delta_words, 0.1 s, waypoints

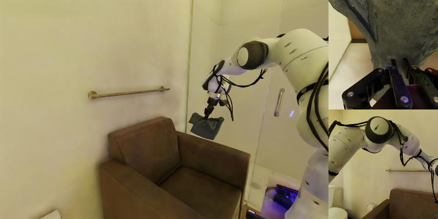R 337 286 1070, -22 96 17, -63 -1 -77, 17. Camera 440, 1 21 98, 100 -3 0

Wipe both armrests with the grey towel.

R right 19 down 24 away 77 tipnear 1 tipright 2 close 17
